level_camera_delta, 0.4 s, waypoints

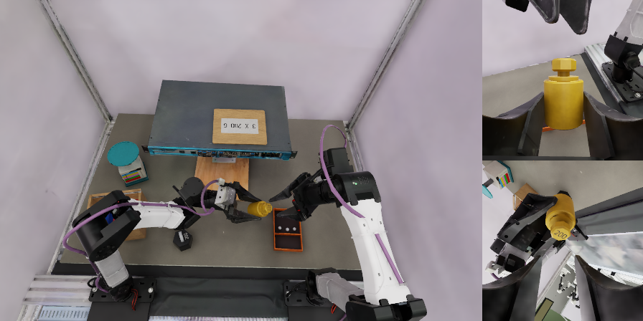R 121 674 317, -56 79 25, 49 56 -67, 42. L 70 745 338, 98 -12 -19, -17 15 -97, 46. Camera 964, 2 82 57, 100 -3 0

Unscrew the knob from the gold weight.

R482536515504496495501 L500496499502500498454
